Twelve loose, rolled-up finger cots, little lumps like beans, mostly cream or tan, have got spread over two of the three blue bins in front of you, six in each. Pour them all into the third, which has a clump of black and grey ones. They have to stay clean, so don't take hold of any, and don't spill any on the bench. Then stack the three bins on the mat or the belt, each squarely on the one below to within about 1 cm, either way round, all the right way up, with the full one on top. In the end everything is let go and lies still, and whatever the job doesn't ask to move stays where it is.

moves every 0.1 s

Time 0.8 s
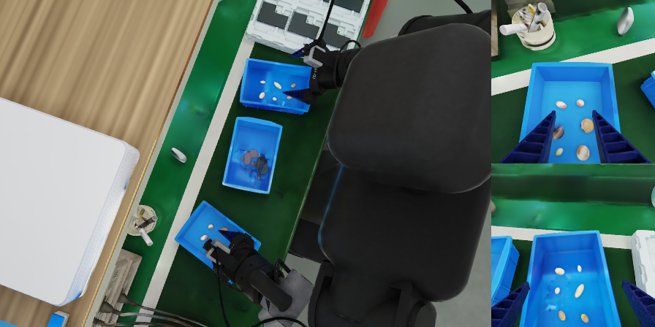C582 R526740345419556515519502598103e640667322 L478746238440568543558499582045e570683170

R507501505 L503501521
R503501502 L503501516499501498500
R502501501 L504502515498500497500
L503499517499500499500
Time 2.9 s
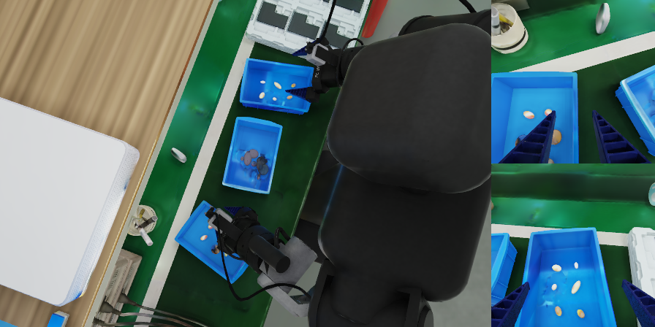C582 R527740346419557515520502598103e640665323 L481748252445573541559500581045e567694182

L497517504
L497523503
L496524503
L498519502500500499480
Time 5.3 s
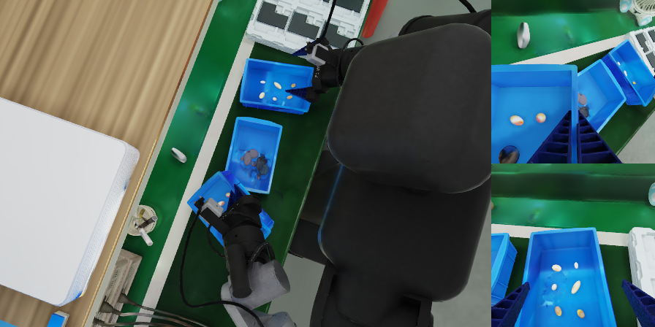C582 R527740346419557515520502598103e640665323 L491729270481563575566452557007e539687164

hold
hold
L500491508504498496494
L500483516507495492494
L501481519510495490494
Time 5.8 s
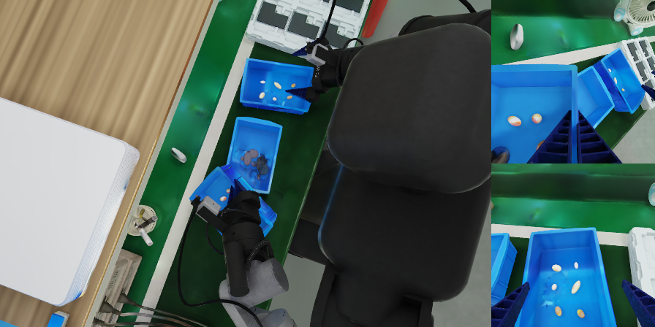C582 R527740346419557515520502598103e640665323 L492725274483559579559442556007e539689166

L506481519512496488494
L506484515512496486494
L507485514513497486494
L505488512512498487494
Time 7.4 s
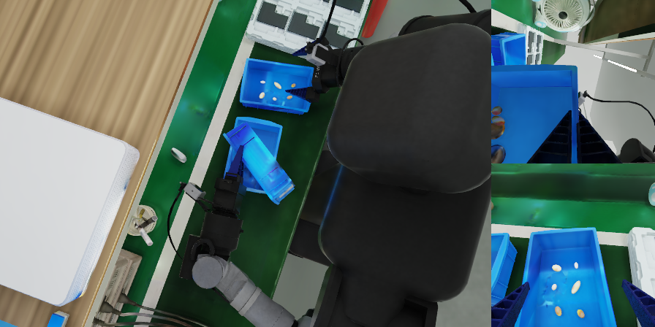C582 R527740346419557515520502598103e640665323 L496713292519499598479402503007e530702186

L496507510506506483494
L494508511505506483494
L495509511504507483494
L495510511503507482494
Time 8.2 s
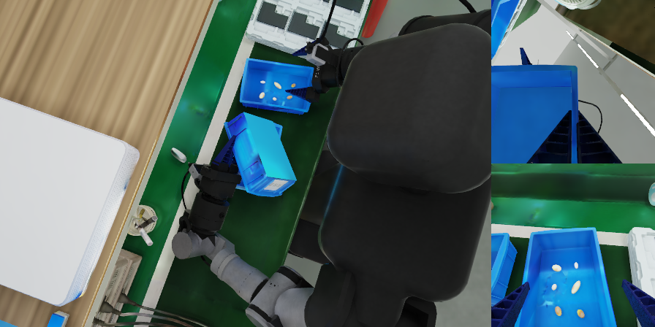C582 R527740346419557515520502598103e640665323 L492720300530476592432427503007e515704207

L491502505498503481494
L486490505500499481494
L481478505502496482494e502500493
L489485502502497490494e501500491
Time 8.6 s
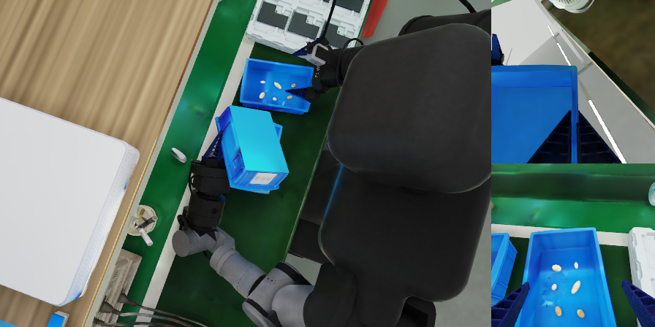C582 R527740346419557515520502598103e640665323 L485714302520468593416446500007e514703209

hold
L502501500
hold
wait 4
L495499497501499494494
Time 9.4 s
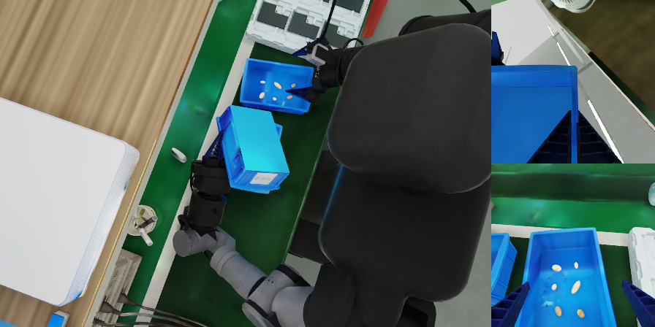C582 R527740346419557515520502598103e640665323 L485714302520468593414449501007e514703208

L492498495502498490494
L494500496501498491494
L495499497501498493494
L495498498502498494494
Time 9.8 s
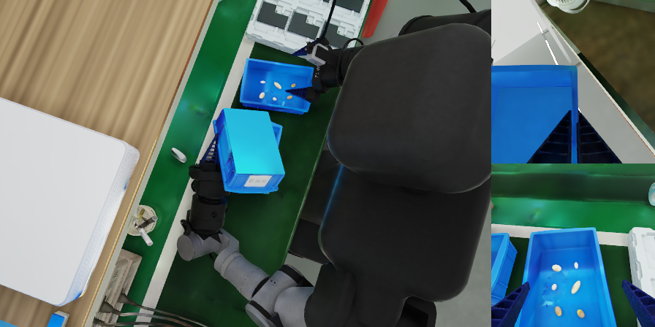C582 R527740346419557515520502598103e640665323 L483714300513464592408460497007e516704207

L495498498502499494494
L496499498502499494494
L495499498502498494494
L496499498502499494494e499499497
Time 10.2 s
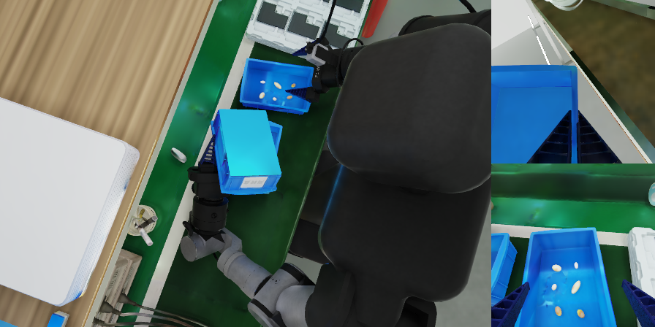C582 R527740346419557515520502598103e640665323 L481713299508460591405469494007e517704208

L497499499501499496494e497499496
hold
hold
hold
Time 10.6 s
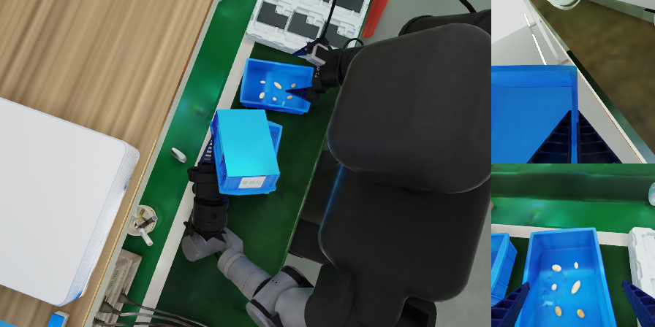C582 R527740346419557515520502598103e640665323 L480713299507460591405471494007e516704207

hold
L503497500501500506494
L507493501502499513494
L508490501503499516494
L510489501503499518494
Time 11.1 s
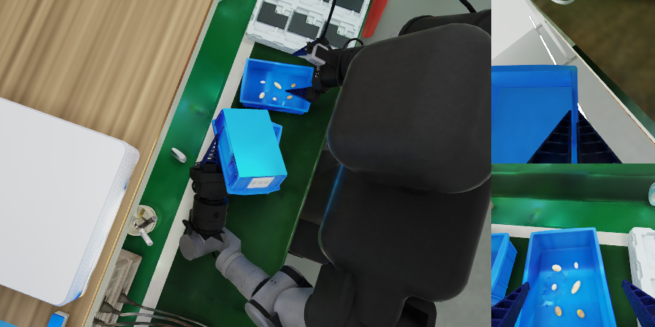C582 R527740346419557515520502598103e640665323 L484711299513459590412454492007e515704207

L511490500504499518494
L512491499505499518494
L513493500505499518494
L513493500506499517494
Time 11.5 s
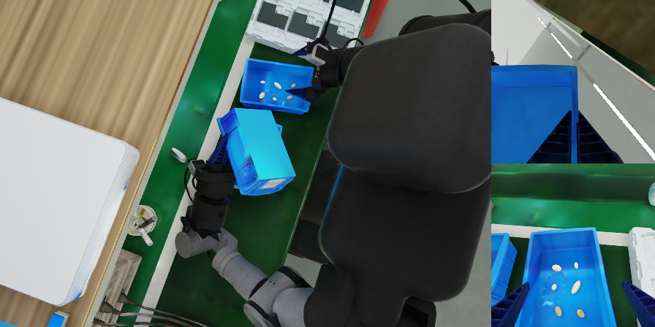C582 R527740346419557515520502598103e640665323 L489708298523458588428432486007e514703207

L513495499506499517494
L514497499506499517494e493497501
L514499498507499517494
L516501497507500516494
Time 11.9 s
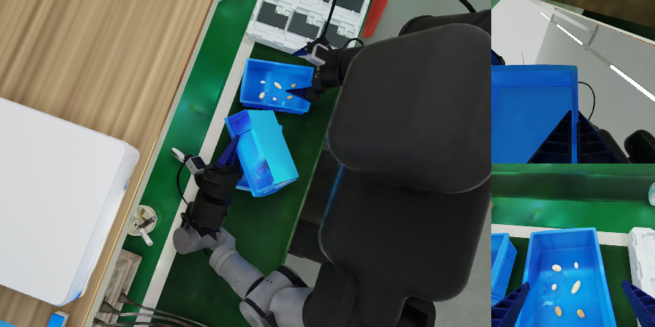C582 R527740346419557515520502598103e640665323 L495707297532457584448418478007e513703208

L508501499504500509494
L506501500504499507494
L508502499505499510494
L508502499505500509494
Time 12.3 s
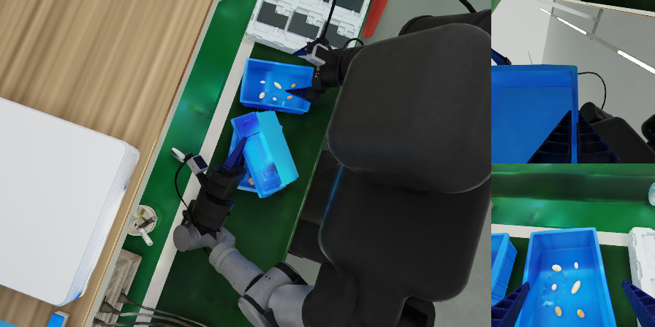C582 R527740346419557515520502598103e640665323 L499709296538456581460413472007e512703209

L504500500503500505494
L504500500502499504494e494497497
L504501499503499505494e493497497
L506504499502501505494
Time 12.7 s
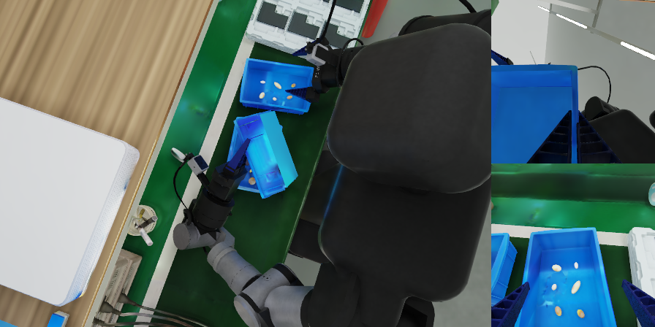C582 R527740346419557515520502598103e640665323 L501709295540455580466412468007e510702209

L504502500502500504494
L504500501502500503494
L503500500502500503494
L503501500502500503494
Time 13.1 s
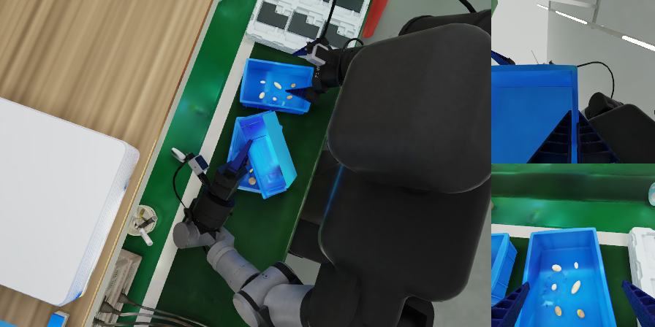C582 R527740346419557515520502598103e640665323 L502710295542455579471411465007e509701210

L502500501
Le496498499
Le495498499
hold
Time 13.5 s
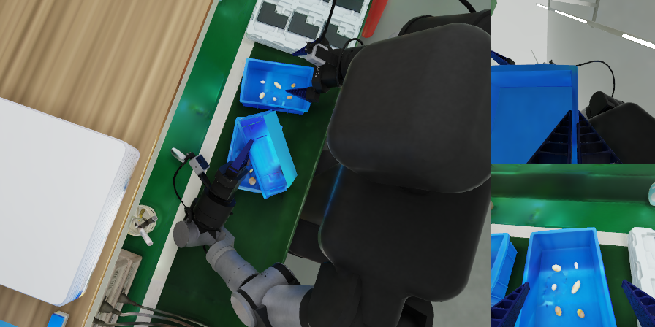C582 R527740346419557515520502598103e640665323 L502710295542455579471411465007e508701210

hold
hold
hold
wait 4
L504501503497499505494
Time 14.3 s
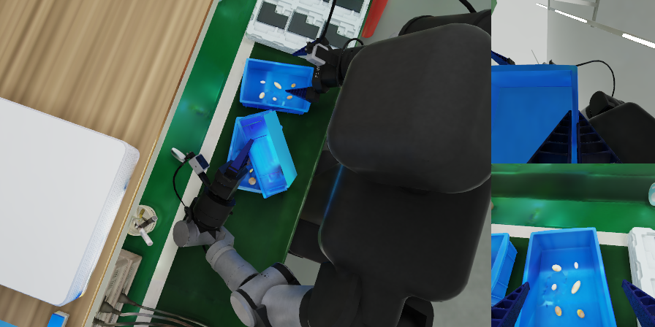C582 R527740346419557515520502598103e640665323 L503710296543457579473410465007e509701209

L509501505493497510494
L514500504492497512494
L517500505492497513494
L517500506492497514494
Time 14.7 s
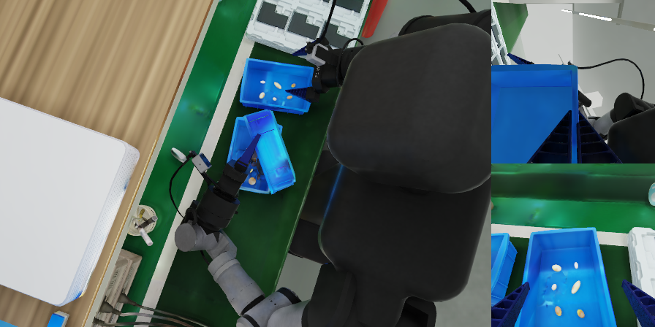C582 R527740346419557515520502598103e640665323 L507711299544475586493403476007e512700196

L517500505493497514494
L516498504494497515494
L517497504494497515494
L517495503495497515494
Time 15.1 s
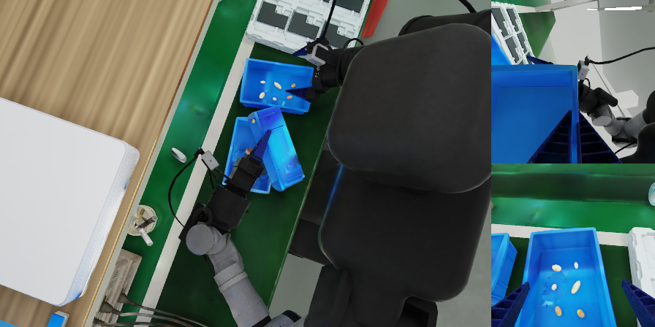C582 R527740346419557515520502598103e640665323 L513711301543495590516402486007e514697186

L517494502496497515494
L516493502497496516494
L516493502498496515494
L511495500499498508494
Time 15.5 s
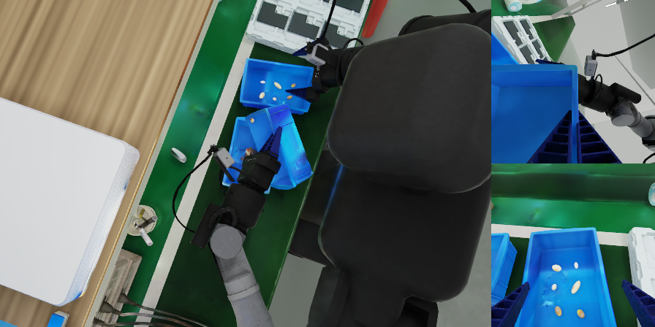C582 R527740346419557515520502598103e640665323 L519709302538507592538408492007e514693178

L509497500499498507494
L507500501499497510494
L510497500500498509494
L506498500499499505494
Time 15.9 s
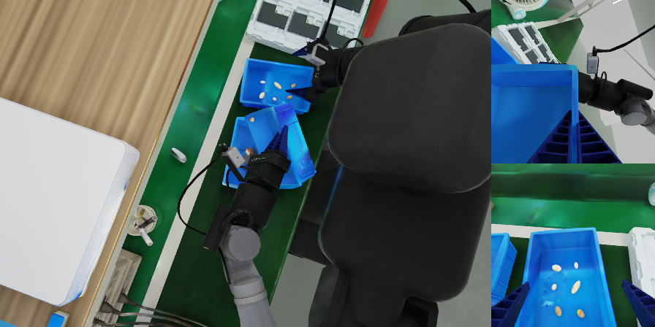C582 R527740346419557515520502598103e640665323 L522708303533513593549413494007e515691175

L505500500499499504494
L504501500500498506494e506500496
L506500500500498506494e507500496
L505499501500497506494
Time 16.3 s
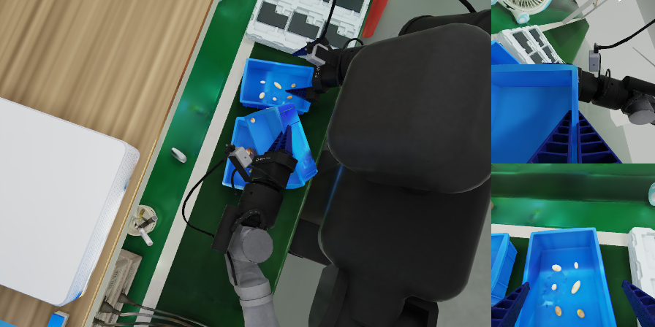C582 R527740346419557515520502598103e640665323 L523708303529516594557418496007e516690174

L505500501500498506494
L504501500
hold
hold
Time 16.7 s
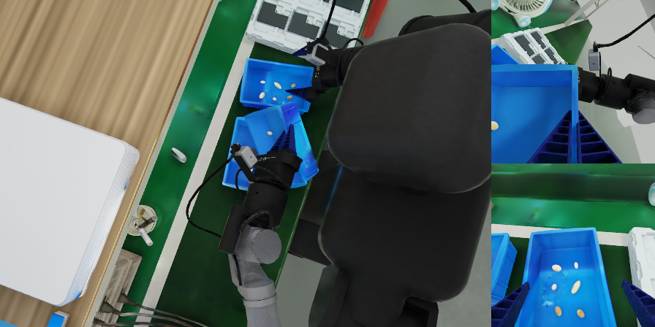C582 R527740346419557515520502598103e640665323 L524708303528517595560420497007e516690173

hold
hold
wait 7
L498499497500502494494
L496498494500504487494
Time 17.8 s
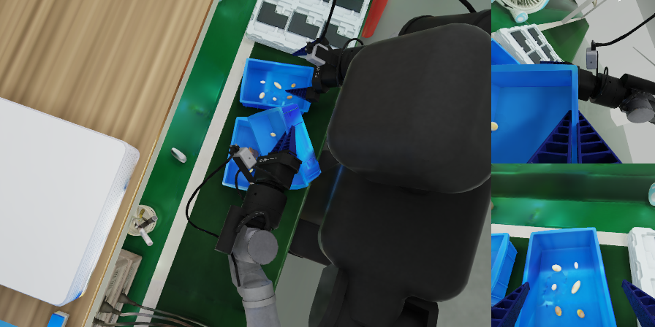C582 R527740346419557515520502598103e640665323 L525708302531515594554416496007e516690173

L490501494500504484494
L489502495501504483494
L487505495501503482494
L486507496500503482494
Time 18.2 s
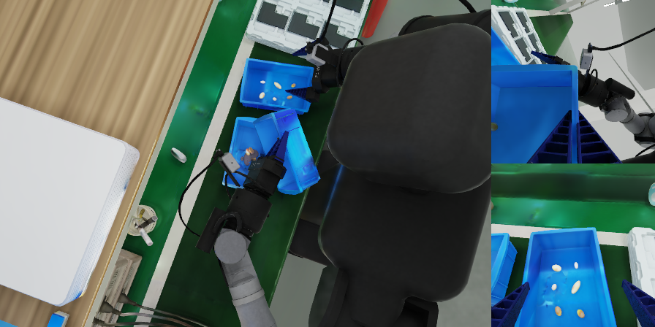C582 R527740346419557515520502598103e640665323 L521709299540505592529405492007e517693177

L485510497500503482494
L483510497501503482494
L482510497502503481494
L480510497502502482494
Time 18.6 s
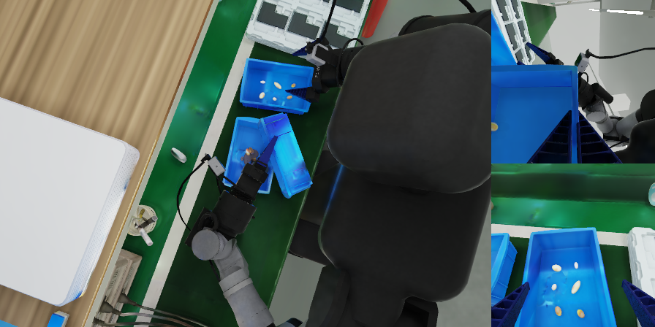C582 R527740346419557515520502598103e640665323 L515713297544491589501401490007e515697185

L480509497502502482494
L479507498503502481494
L478506498503501481494
L478506498502501481494
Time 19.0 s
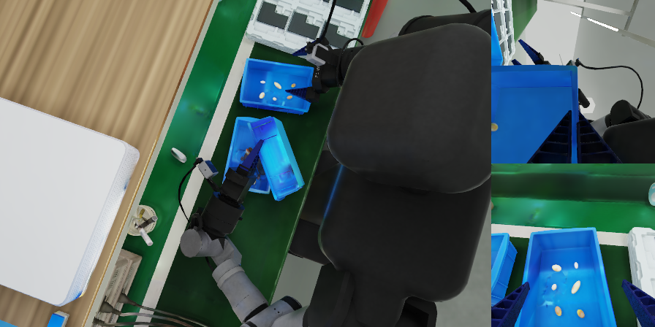C582 R527740346419557515520502598103e640665323 L507715296542475587472405486007e513700195

L478501498503501481494
L478495499503501481494
L477490500502501481494
L477487500502500481494
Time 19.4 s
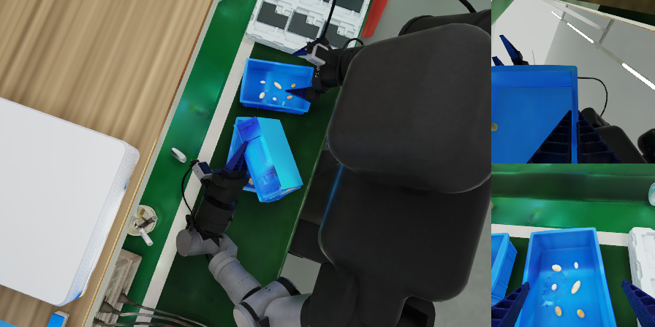C582 R527740346419557515520502598103e640665323 L498713295534461586446418484007e510701203

L484491501501500487494
L491496502500500492494
L493497502500500494494
L494498502500500495494
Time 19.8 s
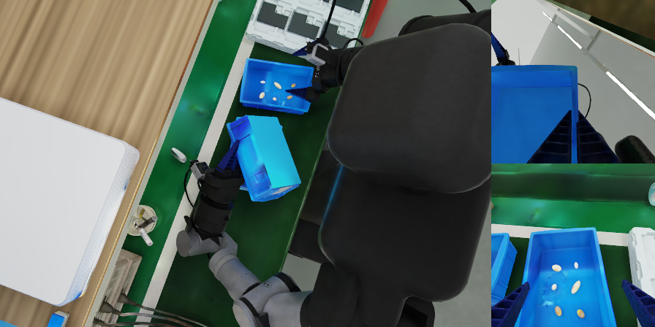C582 R527740346419557515520502598103e640665323 L495712295529458586436425485007e510701206

L494497501500500496494
L494497501500500496494
L494497502500499495494
L495498502500499497494
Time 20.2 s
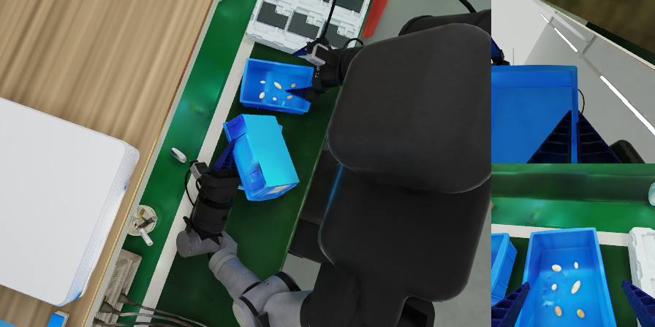C582 R527740346419557515520502598103e640665323 L492711296526457586431429485007e510701206

L498498501
L499498500
L499498500
hold
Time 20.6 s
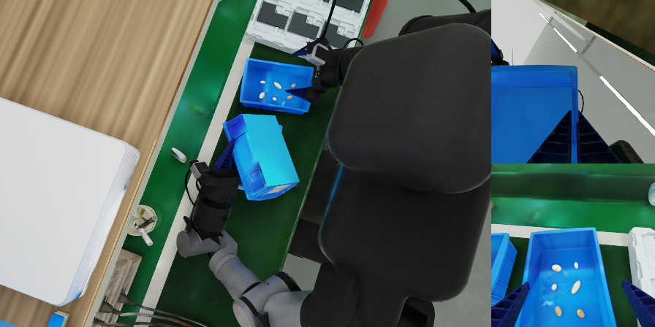C582 R527740346419557515520502598103e640665323 L492711296526457586431429485007e510701205

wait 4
L503498497499498505494
L505497494499495510494
L507497490498493514494
L509496490497492516494
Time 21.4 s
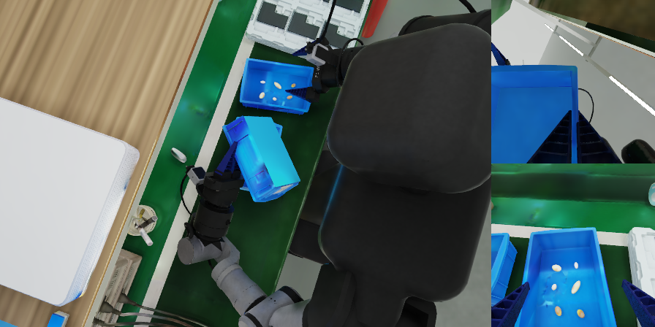C582 R527740346419557515520502598103e640665323 L494710293525463590445419482007e513701196

L510495489496492517494
L510495490496493517494
L510496490496494518494
L509497491495494518494
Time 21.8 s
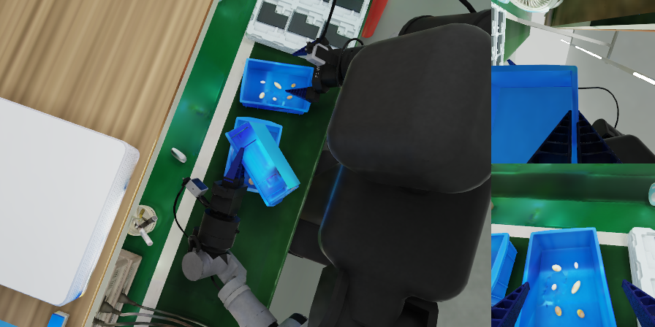C582 R527740346419557515520502598103e640665323 L497709290523476594470406483007e519698183

L509497492494494517494
L509497492494494517494
L509498492494495518494
L508499492494496518494
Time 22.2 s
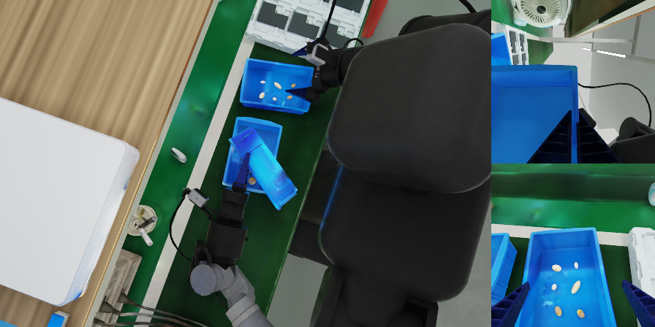C582 R527740346419557515520502598103e640665323 L500708287519490598496400491007e524692173

L507500493494497517494
L507501493493497517494
L507502492492497518494
L507502492492498517494e508485483
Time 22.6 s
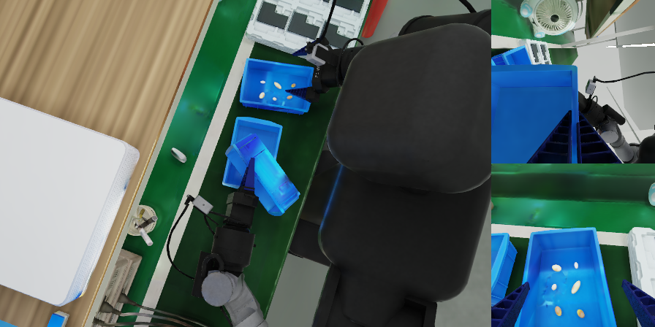C582 R527740346419557515520502598103e640665323 L502709284515506599523403503007e527686165

L506503492492499517494e506485485
L505504492492500517494
L505505491491500517494
L504506490491501517494
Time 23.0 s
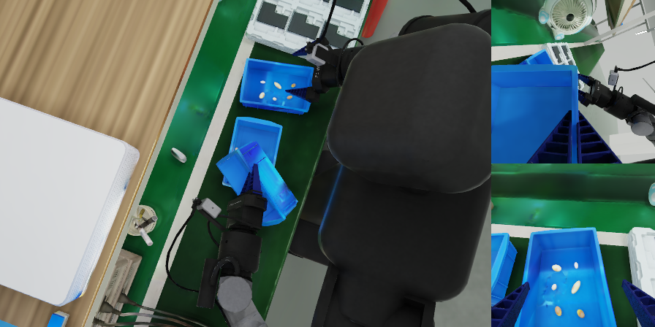C582 R527740346419557515520502598103e640665323 L504712280511522597547413515007e527678158

L504507489491502517494
L504508488491502516494
L505509487491503516494
L505511486491504516494
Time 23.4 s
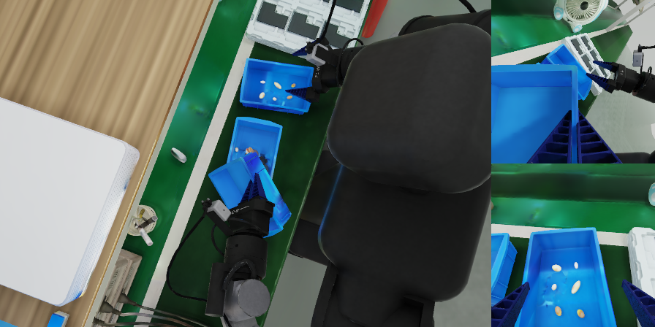C582 R527740346419557515520502598103e640665323 L504716275507538592568430524007e524668153

L504512485491504516494
L504513484491505516494
L504514482491506515494e503485494
L504515481491506515494e506488494
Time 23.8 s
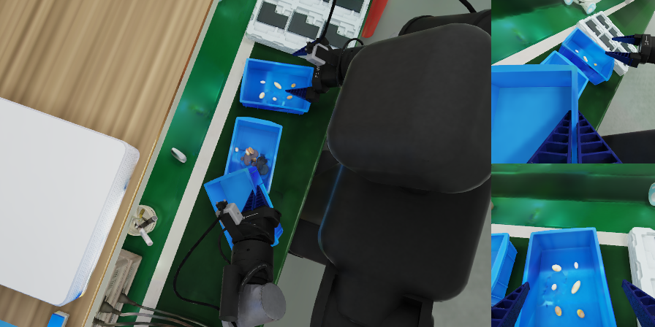C582 R527740346419557515520502598103e640665323 L505722268502551586584452526007e523661150

L503517480491506515494
L503518479491507515494
L503521477491508515494
L504523476491509514494
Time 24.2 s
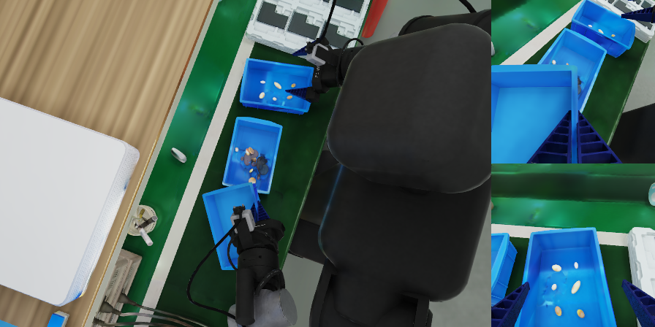C582 R527740346419557515520502598103e640665323 L506730259498562578595476521007e526657148

L504525476492508513494
L503528476493508512494
L503521483495506508494
L503523485495505506494
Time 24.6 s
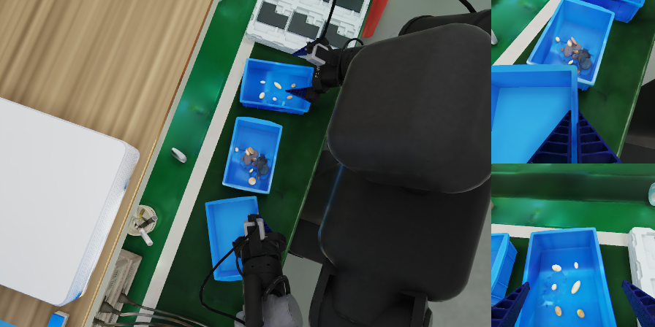C582 R527740346419557515520502598103e640665323 L506740250496569572599493512007e528656148

L503527486496505507494
L503526487497504506494
L502521489497504505494
L501517493498503503494
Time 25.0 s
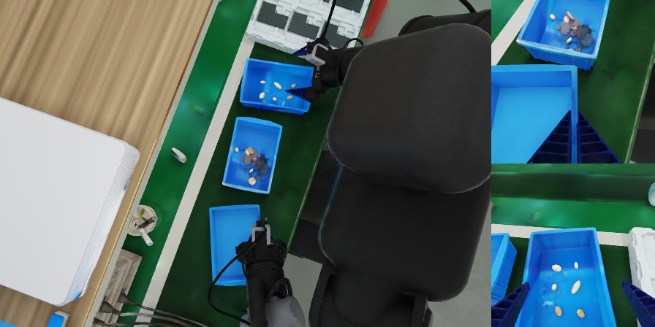C582 R527740346419557515520502598103e640665323 L507750245495572569600502506007e530658148

L500514497
L500512499
L500510499500501501494
L500507499
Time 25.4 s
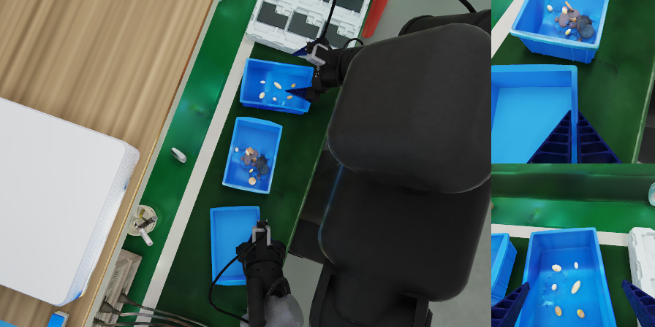C582 R527740346419557515520502598103e640665323 L507754244495572569600503505007e530661149

L500506499
L500505500499500501494
L500505500
L501504500
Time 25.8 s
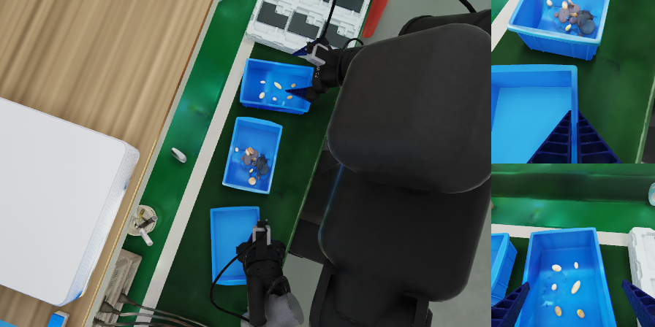C582 R527740346419557515520502598103e640665323 L507757244494573568600503505007e531663149

L501505499500501501494
L500503500
hold
hold
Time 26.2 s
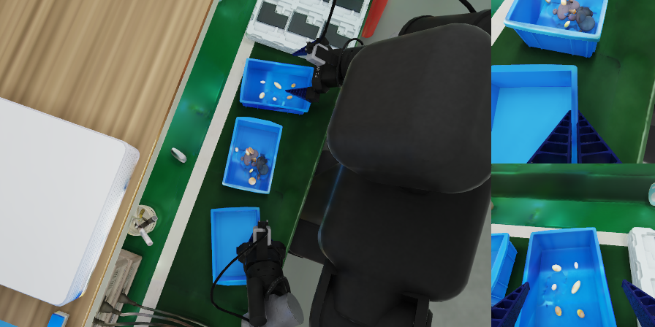C582 R527740346419557515520502598103e640665323 L507758244494573568600504505007e530663150

hold
hold
R500500500500500500460 L500500500500500500538
R500500500500500500460 L500500500500500500538
R500500500500500500460 L501499500500500500527
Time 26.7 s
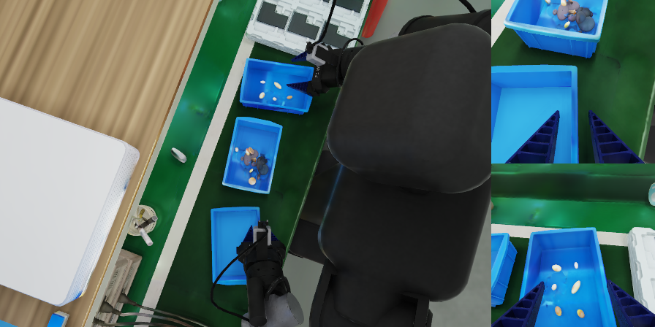C582 R527740346419557515520502598064e640666323 L507758244494573569600504504040e530662149

R500500500500500500473 L501499500500500500508
R496504490500499500485 L501485497
R492508480501499501495 L501472494
R489509475501499501500 L507468491
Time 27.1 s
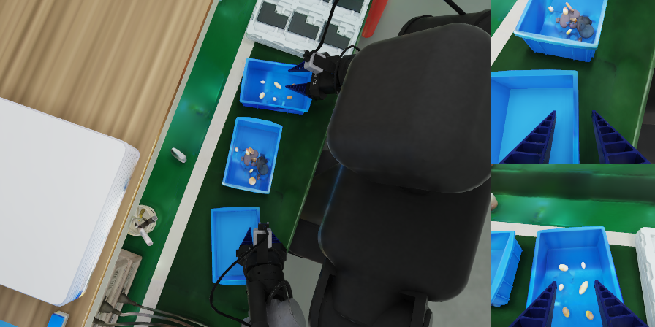C582 R525742341419556515518501598043e639668319 L507750243494573569600504505044e530656148

R489509473500498501500 L515470489502500500500
R490508477 L516475490
R490508478500499501500 L520480487502499500500
R489509476501499502500 L523480485503499500500
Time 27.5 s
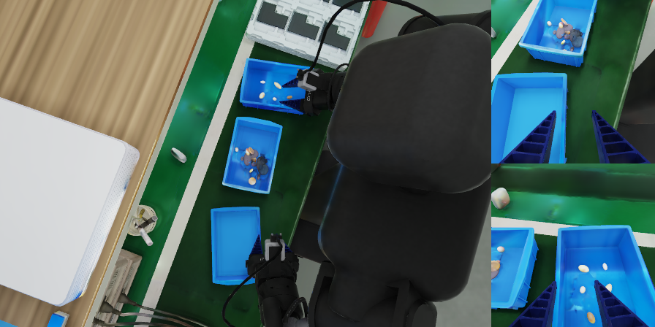C582 R521746332418555513516500599043e636673311 L514740238492570571600505506044e532641145

R491508477 L525484483502499499500
R495505487 L524484483503500500500
R498501496 L526484481504500499500
Re501501506 L524486482504500499500
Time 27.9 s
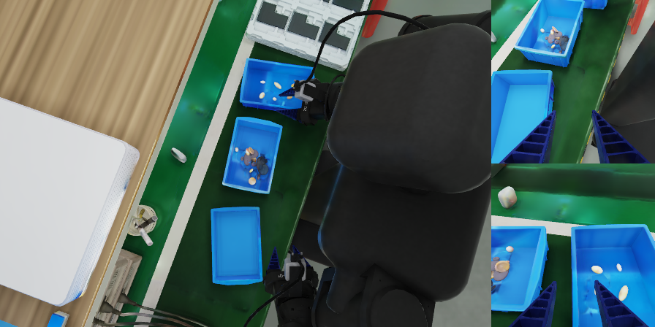C582 R520747327417555514516500599043e635674307 L523732231491565576600505507044e530627147

Re501501506 L523486481505500499500
R498499499 L522485482505500500500
L521488483504501500500
L515491488504501499500
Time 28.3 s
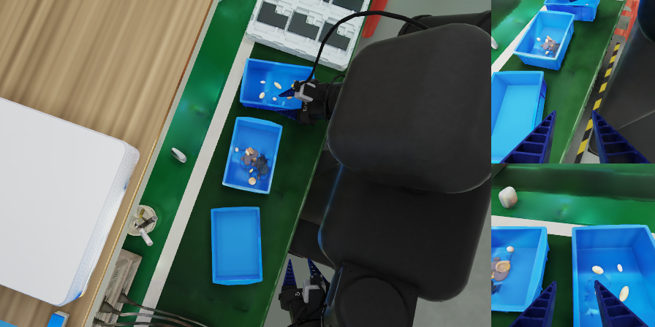C582 R520747327417555513516500599043e635674308 L531726225491559581600505507044e525621149

L510493490504501499500
L508492492505501500500e498499501
L507493492504500500500e501500500
L505495493503500500500
